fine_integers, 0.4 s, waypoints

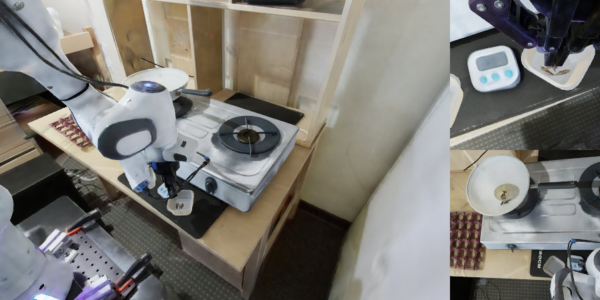R 358 -82 78, -1 1 -100, -36 -93 -1, 7. Camera 101 -466 624, 61 44 -65, 58 -81 -1
35840,-8178,7834,-30769,5737,215,710

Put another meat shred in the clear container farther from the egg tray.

36636,-9457,7403,-30822,5955,128,623
